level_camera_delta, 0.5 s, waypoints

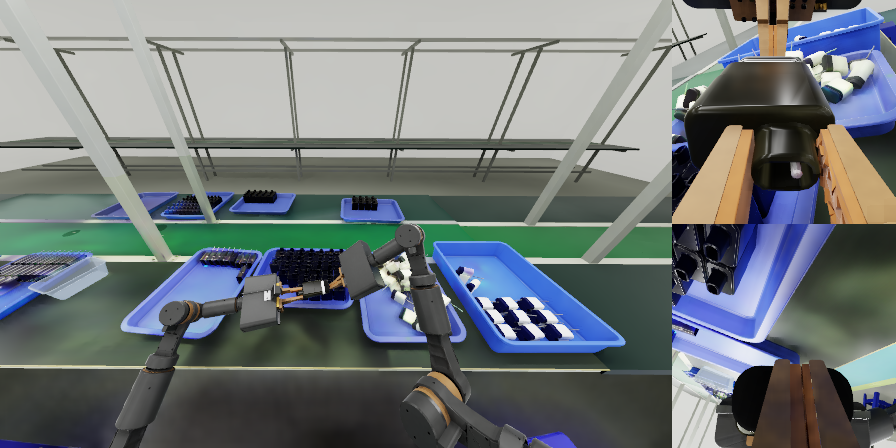R -5 465 390, -72 70 3, 22 28 -93, 0. L -110 470 362, 97 2 23, 21 27 -94, 17. Base. Camera 613, 0 53 85, 100 0 0

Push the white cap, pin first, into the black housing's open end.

R490501498 L500500500500500500483 B500500500
